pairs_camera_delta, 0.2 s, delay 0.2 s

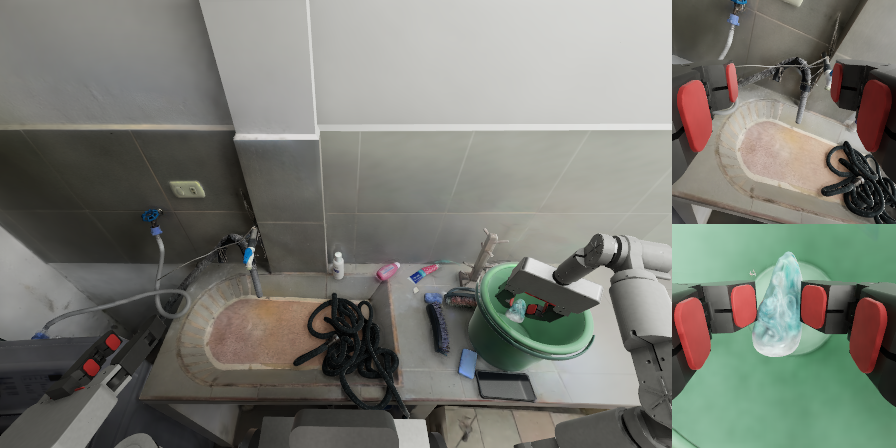R 607 276 966, 18 51 84, 83 39 -41, 26. L -487 261 706, 1 -41 91, 95 -30 -14, 106. Camera 1109, -2 -70 -71

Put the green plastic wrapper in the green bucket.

R: position x=+14 y=+85 z=+69 rotation rx=-2.3 ry=-1.6 rz=+1.3 grip=-9 | L: position x=+2 y=+0 z=+1 rotation rx=-0.1 ry=+0.0 rz=+0.1
